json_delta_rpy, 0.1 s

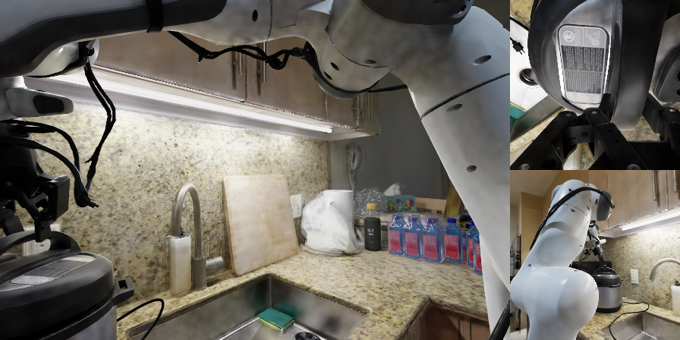R 553 364 296, 27 -25 -93, 71 71 2, 31. Camera 56 408 375, 68 -74 2, -74 -68 -2

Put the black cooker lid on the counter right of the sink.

{"arm": {"position": {"x": -0.4, "y": -0.4, "z": 0.1}, "rotation": {"roll": -0.1, "pitch": 0.1, "yaw": -0.2}, "grip": 0.00}}
